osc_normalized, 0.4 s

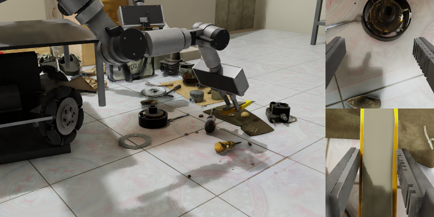R 574 -255 92, 54 16 -82, 29 -96 1, 26. L 394 21 228, -5 -49 -87, -100 9 0, 49. Camera -79 -1089 484, 40 84 -36, 90 -43 0

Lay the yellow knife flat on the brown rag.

[0.074, 0.023, -0.036, -0.001, -0.007, -0.097, 1.00, 0.000, 0.000, 0.000, 0.000, 0.000, 0.000, -0.08]
